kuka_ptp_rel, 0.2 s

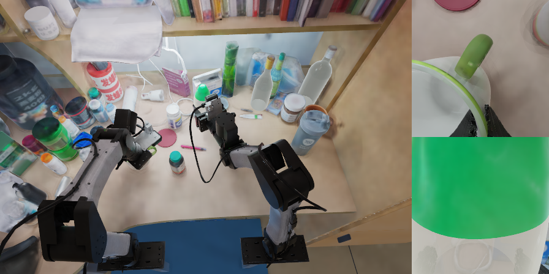R joints 25 107 48 53 0 0, 471 -17 177, 91 41 -10, 41 -91 0, 61. L joints -5 83 61 -52 3 38, 301 199 116, 26 -7 -96, -67 -73 -13, 8. Camera -88 -14 897, 51 -1 -86, -4 -100 -1

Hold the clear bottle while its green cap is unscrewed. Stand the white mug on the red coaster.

R: PTP_REL {A1 -0.12, A2 0.03, A3 0.11, A4 -0.11, A5 -0.11, A6 -0.07}
R: GRIP(40.2)
L: PTP_REL {A1 0.06, A2 -0.34, A3 -0.19, A4 -0.29, A5 0.12, A6 0.08}
L: GRIP(0.0)
